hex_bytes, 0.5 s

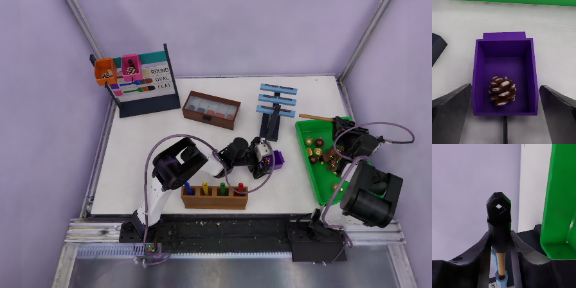R 450 809 537, 21 20 96, -4 98 -20, 22. L 184 943 435, 91 35 20, 21 2 -98, 86. Camera 973, -2 88 48, 100 3 0

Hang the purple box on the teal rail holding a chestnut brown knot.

800800800800800800FFF80880281280181C7DAB70
